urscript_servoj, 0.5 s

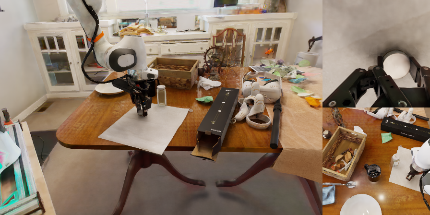R joints 12 35 -5 -124 6 160 -4, 548 56 13, -1 -3 -100, -11 99 -2, 42. Camera 135 -682 470, 51 72 -46, 80 -60 -4
servoj([0.2134, 0.6175, -0.0864, -2.1586, 0.1036, 2.7939, -0.0673])
rq_move(131)

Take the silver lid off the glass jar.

servoj([0.1794, 0.6492, -0.0533, -2.1280, 0.1285, 2.8098, -0.0949])
rq_move(91)
